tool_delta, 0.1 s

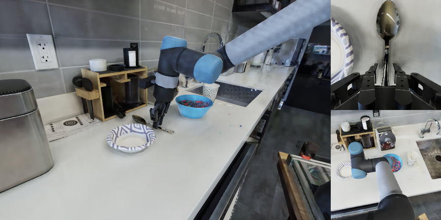R -13 295 543, -14 99 7, 41 0 91, 27. Camera 476, 2 41 91, 100 -5 0

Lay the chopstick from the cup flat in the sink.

R502500489500500500501
